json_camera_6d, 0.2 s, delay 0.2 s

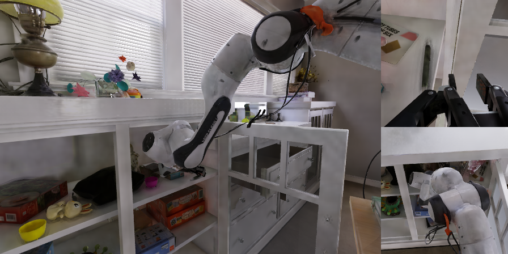R 45 213 851, 55 48 69, 77 4 -64, 33. Camera -28, -1 -99 -11
{"arm": {"position": [0.045, 0.213, 0.851], "rotation": [0.336, -0.878, 0.342, 0.766, 0.043, -0.642], "gripper": 0.033}}

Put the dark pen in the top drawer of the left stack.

{"arm": {"position": [0.003, 0.224, 0.890], "rotation": [0.331, -0.886, 0.325, 0.777, 0.060, -0.627], "gripper": 0.033}}
